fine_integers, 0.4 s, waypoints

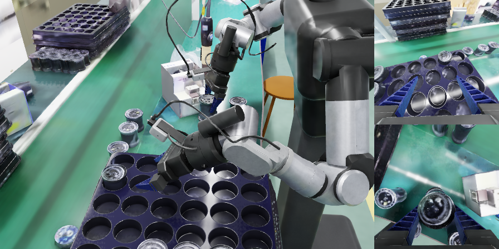R 307 -164 122, 32 11 -94, 34 -94 0, 70. L 446 319 220, 80 -22 -56, -28 -96 -3, 103. Camera 295 987 838, 6 -82 -57, -100 -8 0
30686,-16386,12198,-29923,-5322,-5306,7027,44611,31925,22040,26557,-3956,14113,10340

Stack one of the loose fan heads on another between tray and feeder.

30905,-16169,11445,-29882,-5345,-5307,10340,44611,31925,22040,26557,-3956,14112,10340
